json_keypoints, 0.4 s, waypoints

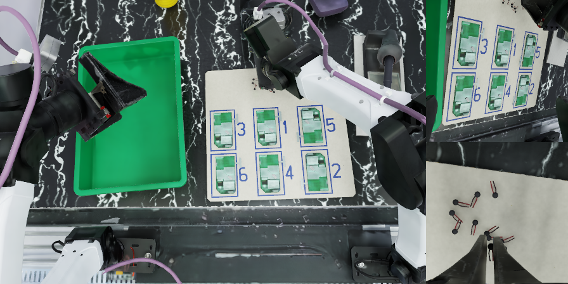R 413 -37 52, 56 12 -82, 20 -98 0, 3. L 258 228 257, 68 -41 -61, 18 -71 68, 87. Camera 3 11 850, 29 9 -95, 4 -100 -8
{"right": {"points": [345.9, -51.7, 150.1, 410.9, -26.0, 51.8, 415.7, -49.0, 51.8]}, "left": {"points": [176.6, 277.0, 330.1, 267.8, 189.9, 293.6, 248.1, 265.2, 220.6]}}

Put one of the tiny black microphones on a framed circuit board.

{"right": {"points": [287.6, -26.6, 182.5, 356.7, 0.5, 87.7, 360.6, -19.6, 87.0]}, "left": {"points": [176.7, 277.0, 330.1, 267.9, 189.6, 293.9, 248.1, 265.5, 220.3]}}
